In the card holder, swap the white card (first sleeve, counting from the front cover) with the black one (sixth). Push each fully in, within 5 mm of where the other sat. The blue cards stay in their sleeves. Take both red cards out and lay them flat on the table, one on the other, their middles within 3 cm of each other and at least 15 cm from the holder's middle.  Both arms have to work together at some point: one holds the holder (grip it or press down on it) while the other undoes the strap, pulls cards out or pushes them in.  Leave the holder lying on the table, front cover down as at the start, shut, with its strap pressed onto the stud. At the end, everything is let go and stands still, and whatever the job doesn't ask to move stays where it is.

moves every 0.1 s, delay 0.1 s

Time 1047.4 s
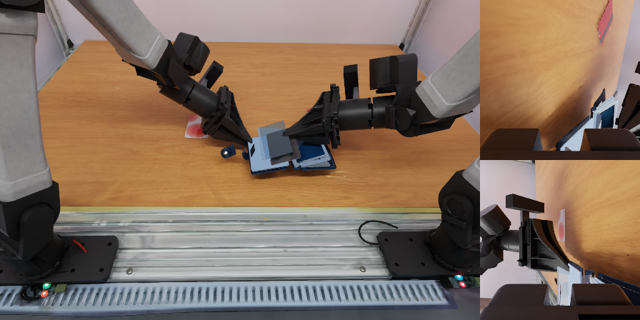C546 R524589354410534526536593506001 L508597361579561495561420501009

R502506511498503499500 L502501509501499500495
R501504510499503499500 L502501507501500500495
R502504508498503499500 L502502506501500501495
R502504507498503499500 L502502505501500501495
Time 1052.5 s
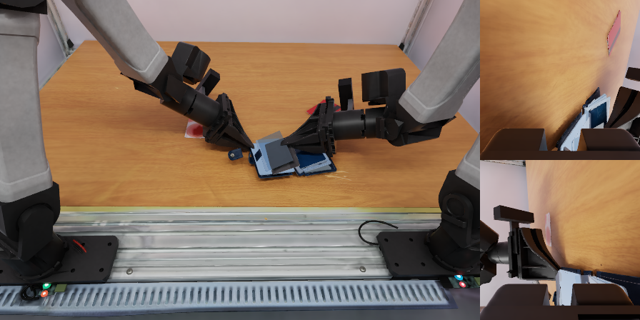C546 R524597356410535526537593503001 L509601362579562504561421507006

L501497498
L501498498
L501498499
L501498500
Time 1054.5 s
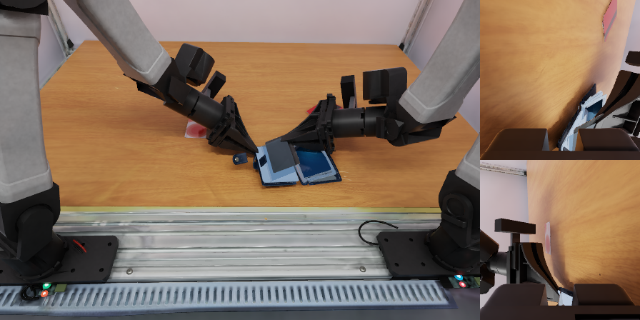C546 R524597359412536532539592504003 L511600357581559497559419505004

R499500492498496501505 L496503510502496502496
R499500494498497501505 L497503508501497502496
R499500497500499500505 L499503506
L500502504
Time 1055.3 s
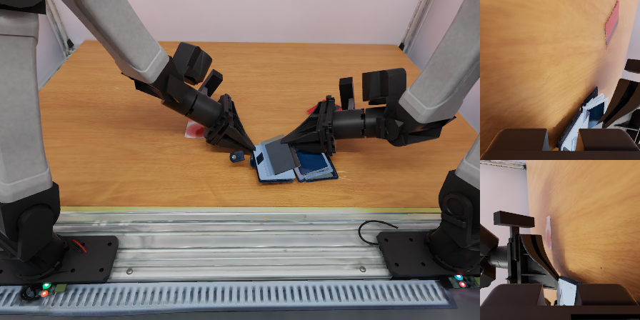C546 R524597357411535528537593503005 L510600359579561501561421506004

R504498499
R505497500
R505496500
R505495501
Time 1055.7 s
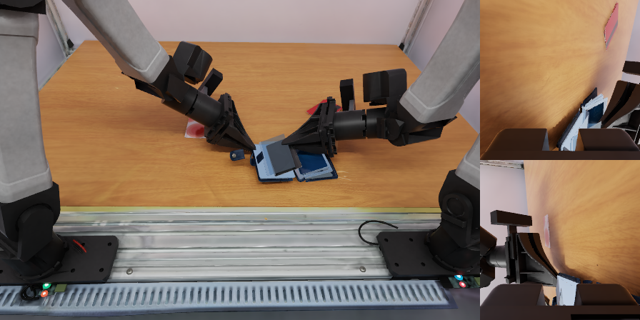C546 R525597356411536527537593501005 L510600360579561502561421506004

R505494501503500500500
R504495501503500500500
R502496501504500500500
R501496501504500499500
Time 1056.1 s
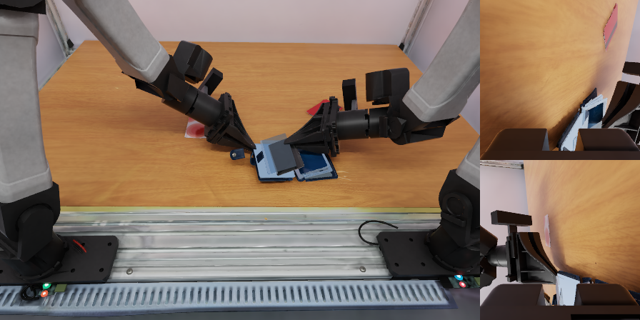C546 R526597356410535526537593500005 L510600360579561502561421506004

R502496501504500499500
R502496502504500499500
R501497502504500499500 L500502499
R500498501 L500502498
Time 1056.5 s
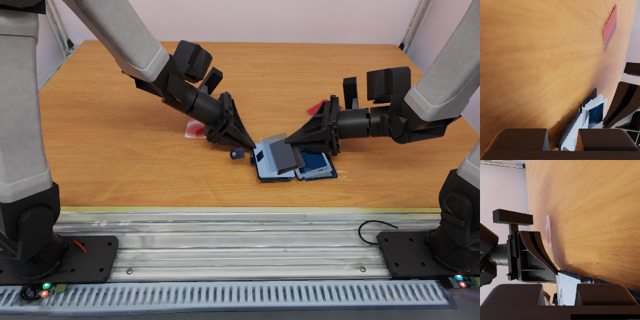C546 R526596356410535527537593502005 L510600361579561502561421505004

L500502497
L500502497
L500502497
L500502497
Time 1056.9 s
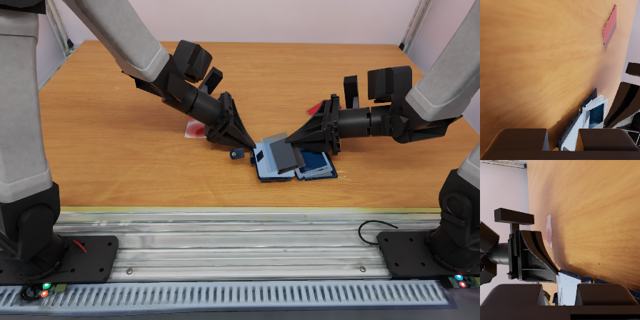C546 R526596356410535527538593504005 L510600361579561502561421505004

L500502497
L500502498
L500502498
L500501498
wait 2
R503500501
R505500501
R506500501
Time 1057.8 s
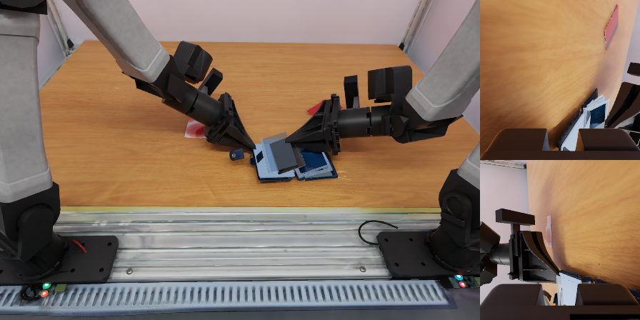C546 R526596356411535528538593503006 L510600361579561502561421506004

R507500500
R507501499
R507501499
R505502498
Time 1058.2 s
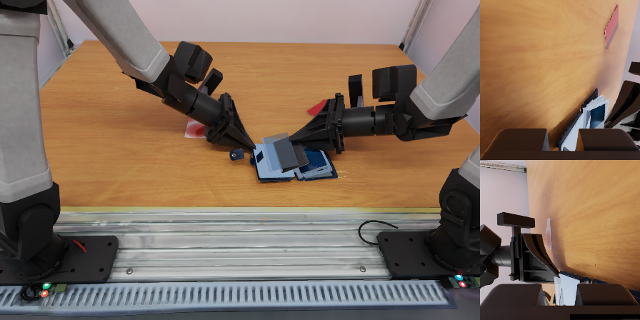C546 R528596357411535529538593503006 L510600361579561502561421506004

R503501498
R501501498
R501501498
R501502498
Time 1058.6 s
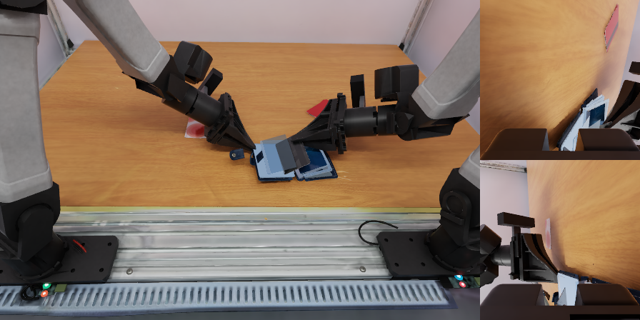C546 R529596357411535529538593503006 L510600361579561502561421506004

R501502498
R501502498
R500502499
R500502499
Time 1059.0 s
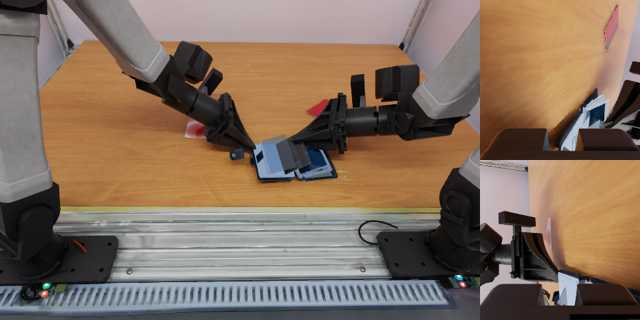C546 R529596357411535528537593504006 L510600361579561502561421506004

hold
hold
hold
hold
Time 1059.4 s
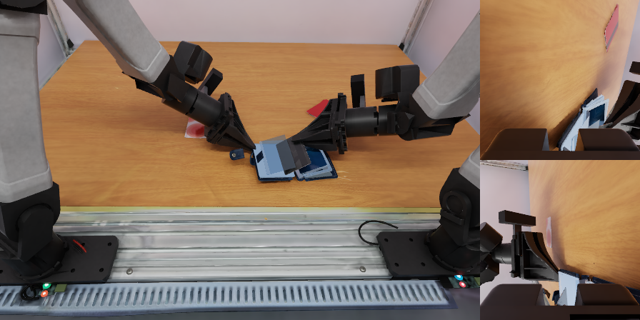C546 R529596357410535528537593505006 L510600361579561502561421506004

hold
hold
hold
hold
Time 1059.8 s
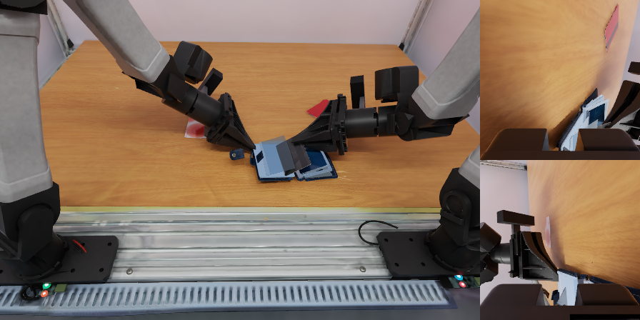C546 R529596356410535527537593504006 L510600361579561502561421506004

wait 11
R500499501500501500495
R500499501500501500495
hold
hold
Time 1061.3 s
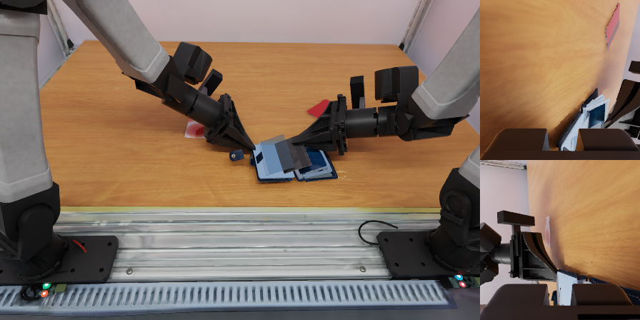C546 R529596356410535527537593504001 L510600360579561501561421506004

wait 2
R504499501
R507497501
R510496501
R510493501503499501500
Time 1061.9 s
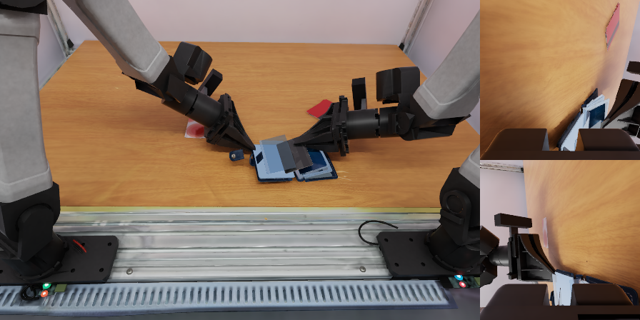C546 R531597356411537528538592499001 L510600360579561501561421506004

R510490501505497501500
R510490501505497501500
R509485504507497501500
R507481507507497501500
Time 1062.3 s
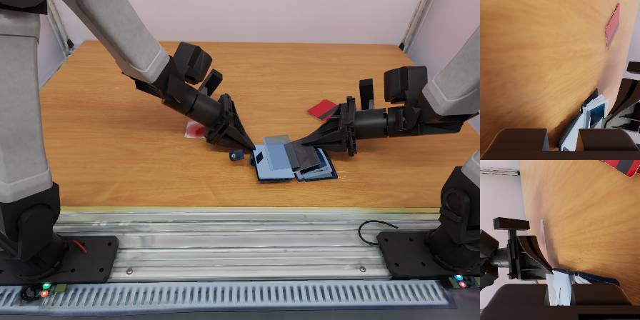C546 R535596356412538528538592496001 L510600360579561501561421506004

R506478509507497501500
R506477511507497502500
R504481508507497502500
R502485506507497502500
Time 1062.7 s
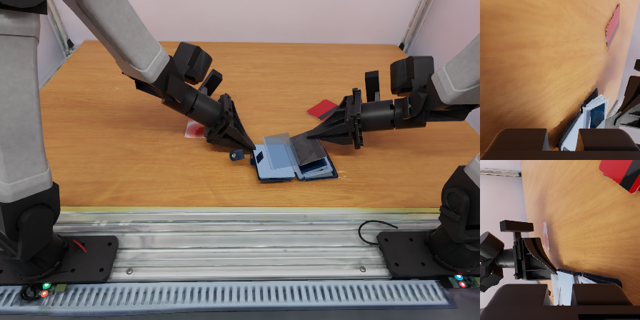C546 R537593359412538528538592497000 L510600360579561501561421507004

R500491501506497501500
R500495500504498500500
R501496500504498500500
R501496500504499500500
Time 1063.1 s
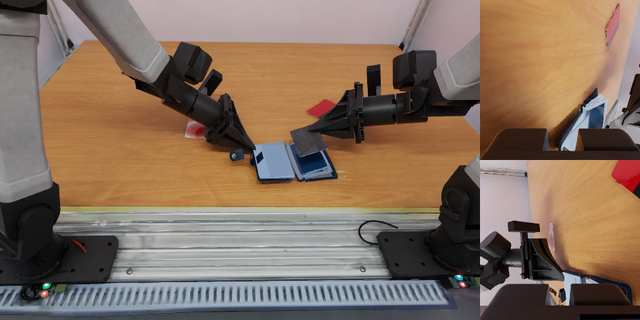C546 R537591359411536527537593499000 L510600360579561501561421507004

R501496501504499500500
R500497501
hold
hold
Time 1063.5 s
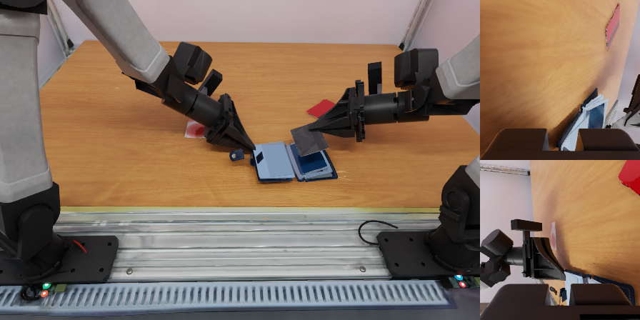C546 R537590360410535528537593503000 L510600360579561501561421507004

hold
L497500504
L495500507501502500496
L493500510501503500496
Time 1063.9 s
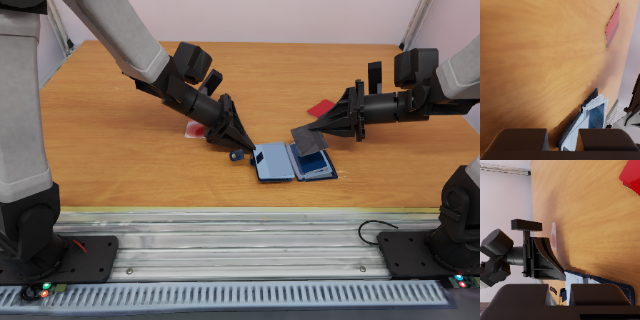C546 R537590360410535528537593503000 L510600360579561501561421506004

L492501512501504499496
L492502514501503499496
L492503513500504499496
L492503513500504499496
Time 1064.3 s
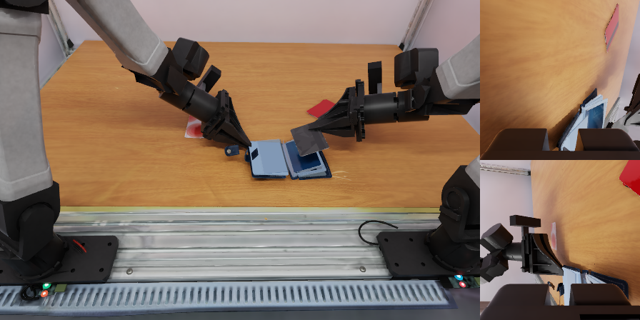C546 R537590360410535528537593503000 L507600363579562498562421504004

L492503514501503499496
L492503514501503499496
L491503514501503499496
R495500511501501500500 L494505511
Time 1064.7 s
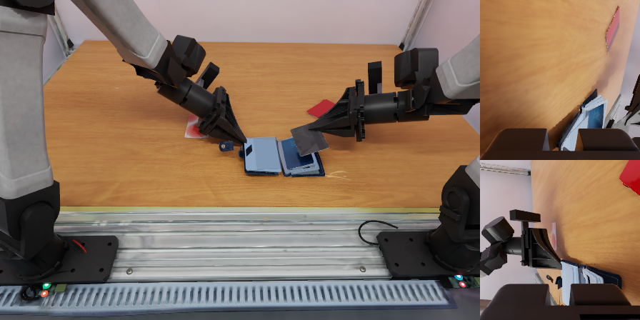C546 R537590360410535528537593503000 L505600365579562495562421501004

R490500521501502500500 L496508508
R486501529501504499500 L499507505499500499514
R483507528497505498500 L499505504
R483509528495506498500 L500503504499500500508
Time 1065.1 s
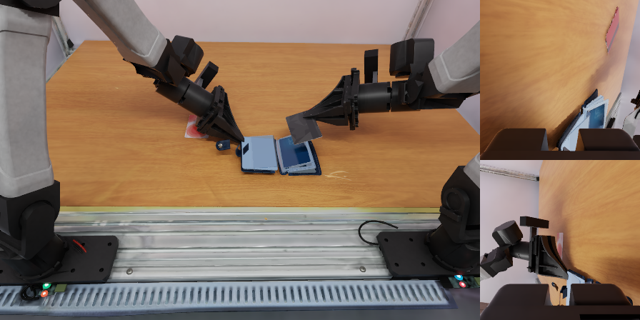C546 R534587367410532531537593510000 L504601367579561494561421500012

R484510530495507498500 L500502505500499500493
R484509532496507498500 L497501505
R484510531496507498500 L494500504
R479514529496505498500 L490500504
